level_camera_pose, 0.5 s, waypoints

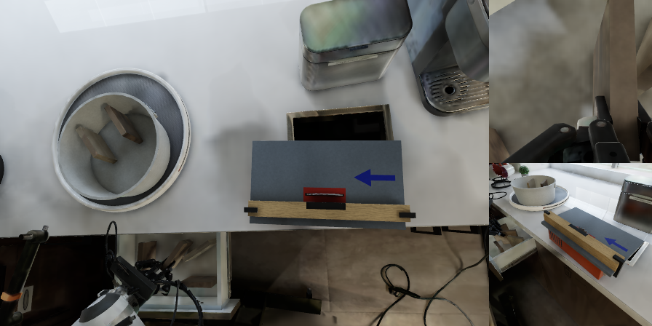R -391 950 -127, 32 83 46, 82 0 -57, 17. Camera 881, -16 97 18, 99 16 0
R402738218532583546582500443017

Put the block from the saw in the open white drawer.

R402742220534582546581500441000
